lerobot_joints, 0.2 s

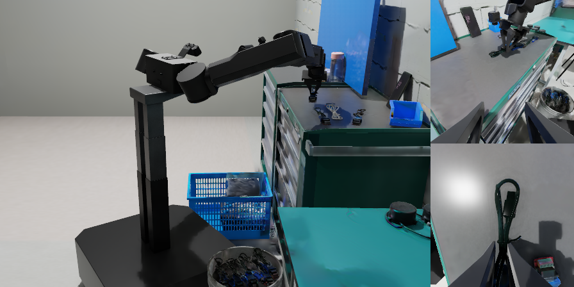R joints 61 137 -50 -76 -110 22 56, 658 -264 50, 25 26 -93, 72 -69 0, 14. L joints 62 -16 -27 73 82 -45 -71, 639 18 123, 11 -94 -31, -99 -12 0, 48. Torso joints 159. Base. Camera -712 -1652 509, 50 80 -34, 85 -53 0
{"right_j1.pos": 60.8, "right_j2.pos": 136.8, "right_j3.pos": -50.3, "right_j4.pos": -76.3, "right_j5.pos": -110.3, "right_j6.pos": 22.5, "right_j7.pos": 55.7, "right_grip.pos": 14, "left_j1.pos": 61.9, "left_j2.pos": -16.1, "left_j3.pos": -26.8, "left_j4.pos": 73.1, "left_j5.pos": 82.3, "left_j6.pos": -45.2, "left_j7.pos": -71.4, "left_grip.pos": 48, "t1.pos": 159.3, "forward.pos": 0.0, "left.pos": 0.0, "turn_left.pos": 0.0}

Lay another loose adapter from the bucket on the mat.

{"right_j1.pos": 62.9, "right_j2.pos": 137.1, "right_j3.pos": -49.9, "right_j4.pos": -75.9, "right_j5.pos": -109.0, "right_j6.pos": 22.2, "right_j7.pos": 53.4, "right_grip.pos": 0, "left_j1.pos": 61.9, "left_j2.pos": -16.1, "left_j3.pos": -26.8, "left_j4.pos": 73.1, "left_j5.pos": 82.3, "left_j6.pos": -45.2, "left_j7.pos": -71.4, "left_grip.pos": 48, "t1.pos": 159.3, "forward.pos": 0.0, "left.pos": 0.0, "turn_left.pos": 0.0}
